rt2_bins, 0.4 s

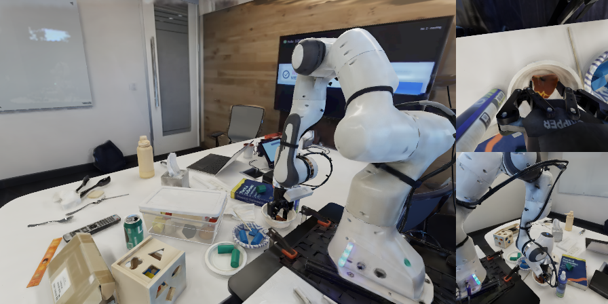R 345 -174 27, -6 4 -100, 20 98 2, 63. Camera -93 579 633, 68 -65 -33, -68 -73 4

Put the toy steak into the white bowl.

0 128 128 128 128 127 128 189
